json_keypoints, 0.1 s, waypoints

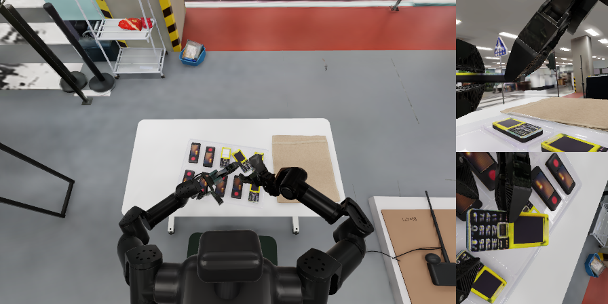R 487 -77 113, 55 38 -75, 57 -82 1, 78. L 513 -36 124, 57 -82 0, 5 4 -100, 13. Camera 66 -10 1243, 42 3 -91, 3 -100 -2
{"right": {"points": [421.0, -122.5, 203.1, 458.7, -37.3, 113.0, 514.6, -117.6, 113.6]}, "left": {"points": [444.9, 63.2, 124.5, 514.0, -34.9, 107.9, 512.3, -36.2, 140.9]}}

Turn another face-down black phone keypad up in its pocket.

{"right": {"points": [420.0, -121.6, 202.6, 458.6, -36.5, 112.8, 514.1, -117.4, 113.6]}, "left": {"points": [444.7, 63.1, 125.2, 514.9, -34.4, 116.7, 508.6, -38.5, 135.3]}}
